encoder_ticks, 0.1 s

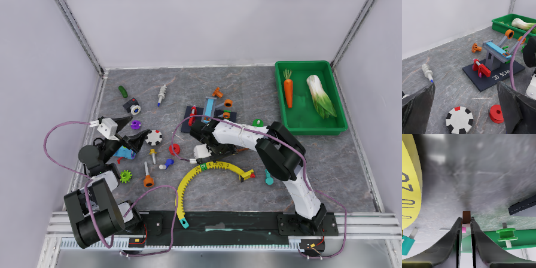R joints 52 125 91 -62 16 -51, 278 -64 23, 13 -26 -96, 97 25 7, 10. L joints 27 70 14 76 65 -17, 298 277 206, 76 -63 15, -64 -77 0, 81. Camera -149 24 948, 48 4 -88, 1 -100 -4
2639,3470,3080,1339,2233,1466,10,2356,2849,2206,2914,2782,1855,81

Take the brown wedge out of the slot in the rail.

2630,3479,3074,1323,2207,1453,4,2356,2849,2206,2914,2782,1855,81
